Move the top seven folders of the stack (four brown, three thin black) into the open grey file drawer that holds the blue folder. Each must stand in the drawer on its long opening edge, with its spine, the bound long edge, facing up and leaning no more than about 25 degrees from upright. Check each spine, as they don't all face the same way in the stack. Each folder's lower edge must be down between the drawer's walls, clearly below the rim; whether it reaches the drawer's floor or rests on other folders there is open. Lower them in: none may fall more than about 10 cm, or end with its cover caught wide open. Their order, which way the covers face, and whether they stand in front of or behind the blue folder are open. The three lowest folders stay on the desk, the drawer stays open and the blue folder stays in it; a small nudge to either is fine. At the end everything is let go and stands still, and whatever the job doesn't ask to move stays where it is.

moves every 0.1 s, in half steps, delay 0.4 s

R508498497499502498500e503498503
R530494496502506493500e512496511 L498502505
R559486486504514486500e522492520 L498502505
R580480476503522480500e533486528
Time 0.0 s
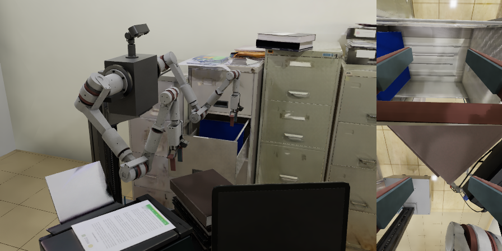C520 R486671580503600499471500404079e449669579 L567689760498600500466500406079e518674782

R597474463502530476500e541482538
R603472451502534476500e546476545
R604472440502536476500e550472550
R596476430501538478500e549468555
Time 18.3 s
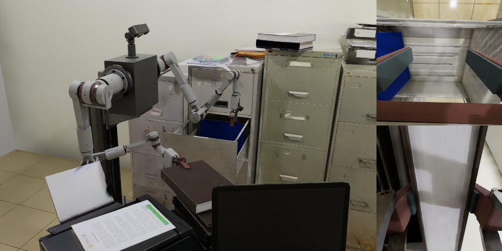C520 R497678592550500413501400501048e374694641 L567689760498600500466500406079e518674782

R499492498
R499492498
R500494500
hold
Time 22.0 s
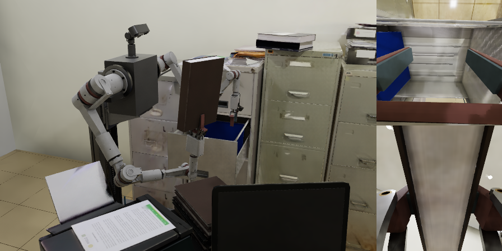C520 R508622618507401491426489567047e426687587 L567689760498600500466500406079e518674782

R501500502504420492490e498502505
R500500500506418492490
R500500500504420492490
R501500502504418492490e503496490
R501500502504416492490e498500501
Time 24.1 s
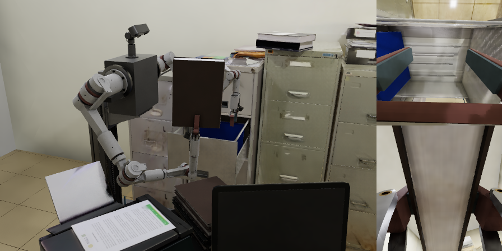C520 R508621618507401489497511401046e430685586 L567689760498600500466500406079e518674782

R513508512604436523490e444558660
R511518513610434516490e433546670
R503520516591448506490e440526647
R498512511559468500490e458512598
R496504506523488500490e482504538
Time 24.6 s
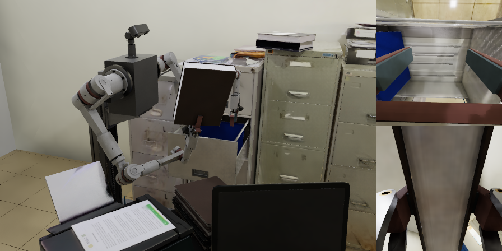C520 R512622619530420448522559422047e424691601 L567689760498600500466500406079e518674782

R497498503
R499496503
R499496503
hold
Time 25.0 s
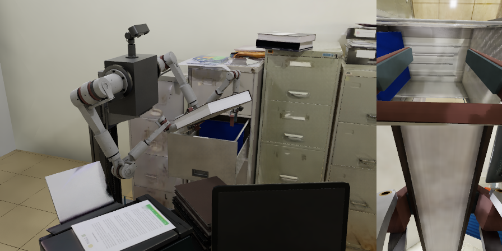C520 R512626621548452427535588466047e415696623 L567689760498600500466500406079e518674782

R506500500498498501490e501500497
R523514500500492506490e497500491
R543530502503486514490e495502485
R560544506505480520490e491502480
R572556513507472521490e486504473
R575564520508466523490e484504466
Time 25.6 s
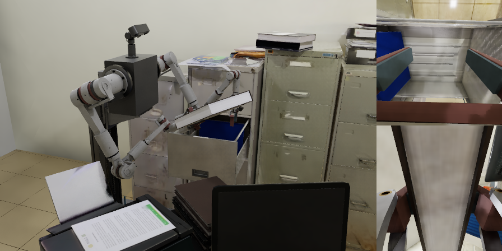C520 R514627622551453428534588467047e414696623 L567689760498600500466500406079e518674782

R568566529511462524490e480504462
R563568539512458521490e480502461
R551560548513460519490e480502462
R538552554514460516490e481500464
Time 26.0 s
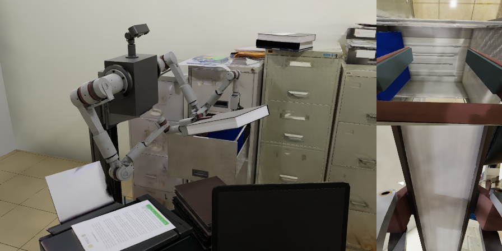C520 R532641626575470442523595480047e411696617 L567689760498600500466500406079e518674782

R525540559515460512490e480500462
R514528557513464508490e482500466
R504518554515468505490e483498470
R500510547512472504490e485498476
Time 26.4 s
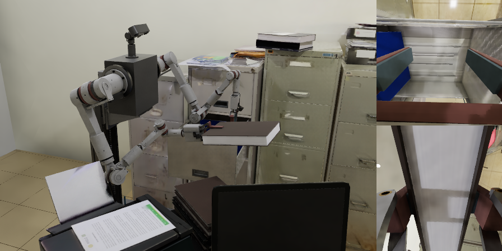C520 R542655638593487467513599497047e407697609 L567689760498600500466500406079e518674782

R496502536510480503490e489498481
R496498518506490500490e494498489
R499498504e496500495
hold
